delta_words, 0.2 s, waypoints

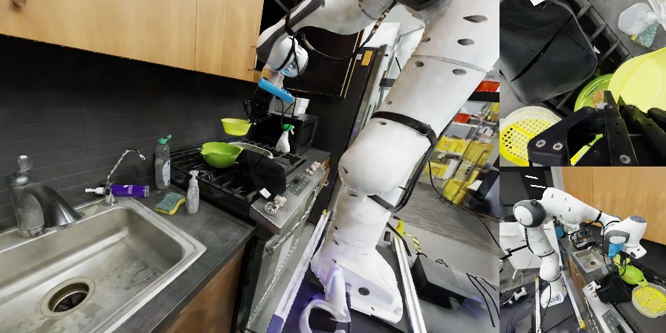R 21 152 829, -29 95 -8, -93 -30 -20, 4. Camera 607, 5 37 93, 99 -14 0

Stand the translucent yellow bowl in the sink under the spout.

R left 17 down 1 near 48 tipaway 1 ccw 6 tipleft 1 close 4
